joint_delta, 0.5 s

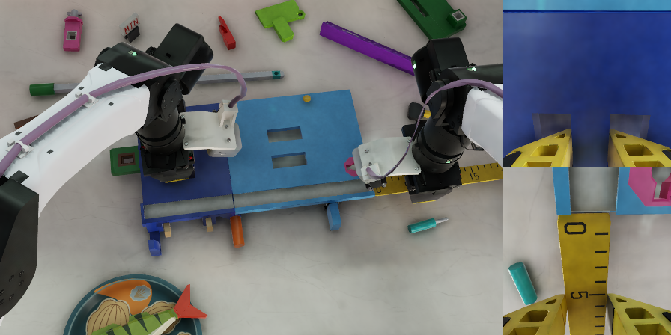R joints 7 108 76 -59 0 -91, 340 -270 49, 0 1 -100, 99 13 0, 25. L joints -31 125 100 -59 4 52, 378 69 41, 5 -10 -99, -99 -13 -4, 21. Camera 3 2 859, 40 -5 -91, -3 -100 4

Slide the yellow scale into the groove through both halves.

R509507508502501508475 L500500500500500500479
